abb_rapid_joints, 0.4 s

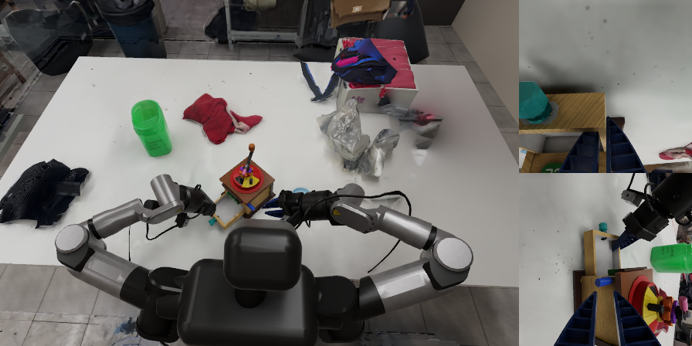R joints -79 -96 60 -135 55 -33 -9, 313 -34 158, 17 79 -59, 46 46 76, 18. L joints -52 87 -40 -129 -96 -60 74, 385 174 39, 37 -34 -87, 67 74 0, 6. Camera -130 -32 1051, 55 3 -83, 5 -100 0
T_ROB_R: MoveAbsJ [-79.1,-95.6,60.5,-134.5,55.3,-32.7,-8.6], vmax, fine, tool0;
T_ROB_R: g_MoveTo 18.0;
T_ROB_L: MoveAbsJ [-52.4,86.6,-39.6,-128.5,-96.4,-59.9,74.5], vmax, fine, tool0;
T_ROB_L: g_MoveTo 6.2;

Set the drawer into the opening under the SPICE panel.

T_ROB_R: g_MoveTo 17.7;
T_ROB_L: MoveAbsJ [-53.7,84.6,-40.2,-127.3,-97.1,-61.2,74.0], vmax, fine, tool0;
T_ROB_L: g_MoveTo 0.0;
